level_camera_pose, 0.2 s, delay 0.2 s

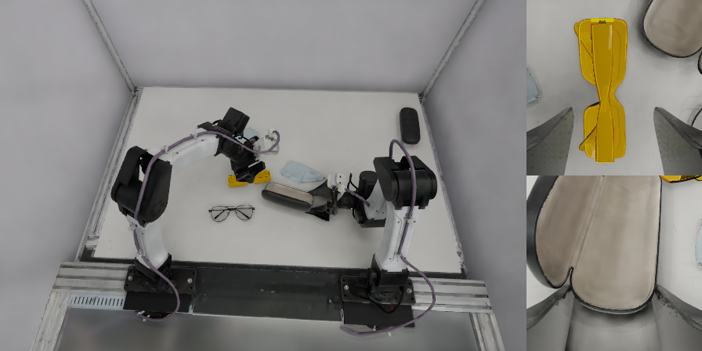R 132 943 440, -98 12 17, 17 0 99, 60. L -55 888 522, 54 84 8, 18 -2 -98, 63. Camera 960, -1 87 49, 100 2 0
R533736360402512517517500599060 L486722381554584508518498402063

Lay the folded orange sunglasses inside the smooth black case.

R533736360402512517517500599055 L487722381555583508517499401062
